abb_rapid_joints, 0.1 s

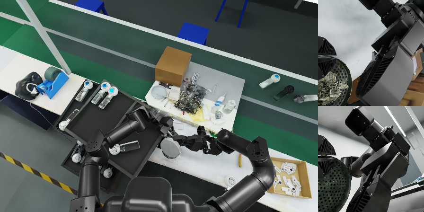R joints 74 -124 -35 -93 -153 56 69, 366 -129 222, 10 96 25, -38 27 -88, 4. L joints -71 12 -80 -67 32 4 -76, 391 -150 114, -52 -63 -57, -77 64 -1, 4. Camera 59 -37 1228, 45 -1 -89, -1 -100 0
T_ROB_R: MoveAbsJ [74.0,-124.3,-34.6,-93.1,-152.6,56.1,69.0], vmax, fine, tool0;
T_ROB_R: g_MoveTo 3.9;
T_ROB_L: MoveAbsJ [-71.1,12.0,-79.8,-66.6,32.2,4.1,-75.8], vmax, fine, tool0;
T_ROB_L: g_MoveTo 3.6;

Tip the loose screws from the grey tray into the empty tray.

T_ROB_R: MoveAbsJ [76.4,-126.4,-34.9,-89.9,-153.1,59.3,71.9], vmax, fine, tool0;
T_ROB_R: g_MoveTo 0.0;
T_ROB_L: g_MoveTo 0.0;
